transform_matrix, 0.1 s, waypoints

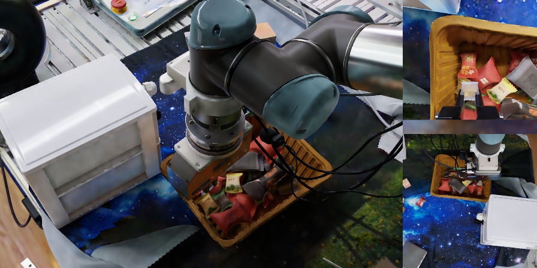R 405 140 65, 1 0 -100, 2 -100 0, 13. Camera 123 411 724, 46 -40 -79, -65 -76 1
matrix: 1.000 0.024 0.009 0.405 0.024 -1.000 -0.002 0.140 0.009 0.002 -1.000 0.065; gripper: 0.013

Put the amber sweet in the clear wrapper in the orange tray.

matrix: 1.000 0.016 0.005 0.406 0.016 -1.000 0.002 0.137 0.005 -0.002 -1.000 0.053; gripper: 0.009
